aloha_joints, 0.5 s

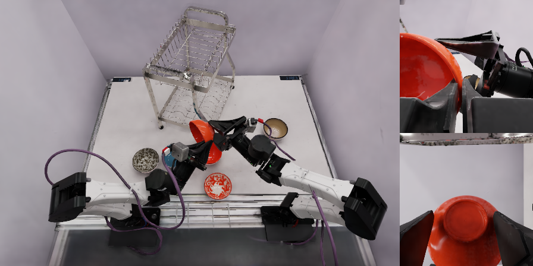R joints 49 61 31 31 10 92, 246 -11 288, 77 64 2, -1 4 -100, 70. L joints -77 64 24 65 -39 1, 180 7 306, 77 -54 34, -63 -73 26, 6. Camera -173 18 949, 52 2 -86, -1 -100 -3
[-1.336, 1.118, 0.427, 1.133, -0.674, 0.017, 0.07, 0.862, 1.066, 0.547, 0.544, 0.176, 1.608, 0.82]

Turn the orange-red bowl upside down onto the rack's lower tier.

[-1.336, 1.118, 0.427, 1.133, -0.674, 0.017, 0.00, 0.865, 1.070, 0.547, 0.545, 0.179, 1.597, 0.81]
